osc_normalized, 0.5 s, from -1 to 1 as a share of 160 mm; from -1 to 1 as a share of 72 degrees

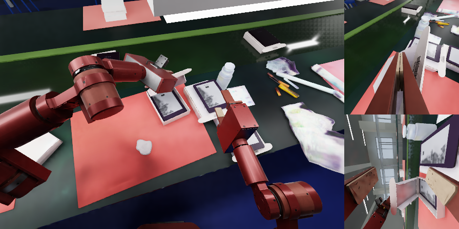R 668 -181 166, 99 8 -14, -14 -1 -99, 74. L 775 -12 186, 57 -54 -62, -68 -73 1, 0. Base. Head 0 60. Camera 402 -2 560, 50 -4 -87, -3 -100 3

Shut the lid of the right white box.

[0.000, 0.000, 0.000, 0.000, 0.000, 0.000, -0.99, -0.125, -0.065, -0.105, 0.003, 0.001, -0.001, 1.00, 0.000, 0.000, 0.000, 0.000, 0.000]
